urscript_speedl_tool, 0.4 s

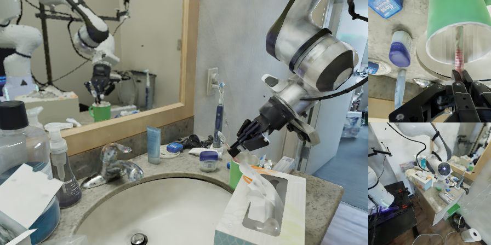R 140 276 577, -67 74 -2, 3 0 -100, 7. Camera 386, 1 33 94, 100 -4 0

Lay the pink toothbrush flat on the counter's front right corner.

speedl(in_tool([-0.156, 0.000, -0.120, 0.00, 0.00, 0.00]), a=5)
rq_move(255)
